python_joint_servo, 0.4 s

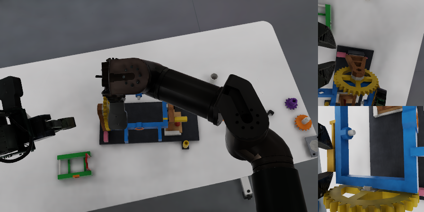R joints -88 -9 97 -60 33 -22 66, 608 4 159, 39 -5 -92, 15 99 0, 40. L joints -45 50 -31 -100 149 56 75, 477 175 224, 31 -36 -88, 0 -93 38, 25. Camera 149 -28 1099, 36 -7 -93, -18 -98 0
right.servo_j([-1.538, -0.152, 1.694, -1.043, 0.571, -0.386, 1.160])
right.gripper.move(0.040)
left.servo_j([-0.779, 0.870, -0.547, -1.738, 2.597, 0.983, 1.311])
left.gripper.move(0.025)

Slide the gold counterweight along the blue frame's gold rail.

right.servo_j([-1.538, -0.174, 1.692, -1.068, 0.572, -0.385, 1.162])
right.gripper.move(0.027)
